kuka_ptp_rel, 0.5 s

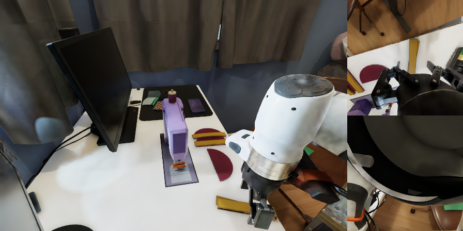R joints 44 22 18 -142 -24 162 32, 189 423 28, -1 0 -100, -78 63 1, 89. Camera 98 691 460, 74 -39 -55, -48 -88 -2

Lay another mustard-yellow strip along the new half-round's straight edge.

PTP_REL {A1 -0.01, A2 0.10, A3 -0.06, A4 0.03, A5 -0.13, A6 0.07, A7 0.04}
